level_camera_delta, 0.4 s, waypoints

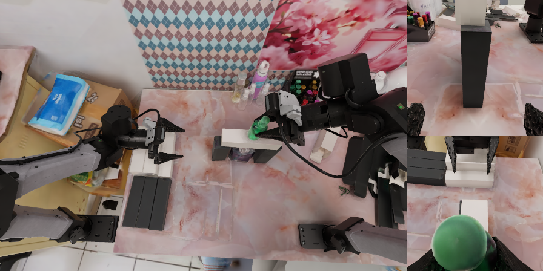R 131 449 192, -80 60 5, 4 -4 100, 36. L -80 584 200, 97 24 -3, -3 0 -100, 83. Camera 725, -1 93 36, 100 1 0

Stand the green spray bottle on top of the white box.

R498514506496500498497 L500500500500500500501
